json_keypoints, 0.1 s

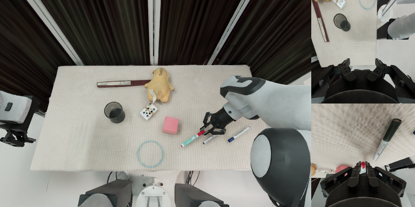R 386 -234 42, -43 55 -71, -81 -58 3, 15. L 305 418 303, -4 0 -100, -100 -1 4, 85. Camera 207 16 848, 36 1 -93, 6 -100 2
{"right": {"points": [436.8, -300.2, 127.6, 399.8, -223.4, 41.3, 371.2, -244.0, 42.4]}, "left": {"points": [310.2, 418.5, 422.6, 252.5, 417.7, 305.0, 357.3, 418.4, 300.4]}}

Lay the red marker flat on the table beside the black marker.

{"right": {"points": [443.2, -304.3, 117.6, 403.3, -228.8, 32.7, 386.8, -240.2, 32.7]}, "left": {"points": [310.2, 418.4, 422.5, 252.5, 417.6, 305.0, 357.3, 418.3, 300.3]}}
